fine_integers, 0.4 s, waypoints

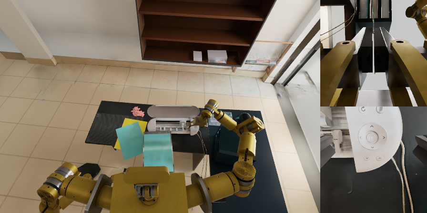R 491 -346 106, 26 -2 -97, -6 -100 0, 89. L 152 64 100, 24 -97 0, 0 0 100, 2. Camera -137 -40 1335, 56 -1 -83, -2 -100 0
49137,-34594,10606,31051,-865,4087,8919,15234,6417,9956,15590,1902,1927,159

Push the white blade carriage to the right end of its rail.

49970,-23205,11002,30594,-775,6738,9082,16747,22368,10717,15696,1987,1955,0
